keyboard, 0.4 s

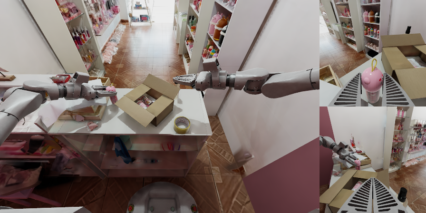R 83 396 550, -85 31 44, 46 0 89, 0. L -288 511 594, 62 50 61, 70 0 -71, 59. Base. Head 0 48. Camera 624, 0 74 67, 100 0 0

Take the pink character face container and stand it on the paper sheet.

L> f13 x11
